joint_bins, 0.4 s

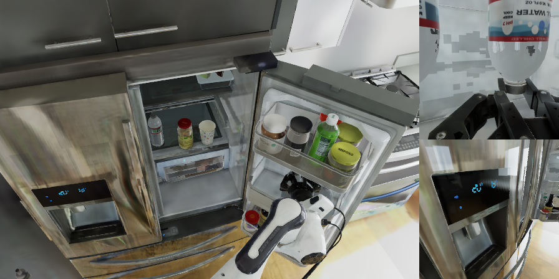R joints -47 -35 -8 -133 86 143 -97, 381 -396 312, 96 -27 -10, 27 96 -2, 28. Camera -257 52 1235, 67 -13 -73, -20 -98 0

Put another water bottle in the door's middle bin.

125 128 130 128 130 127 127 0
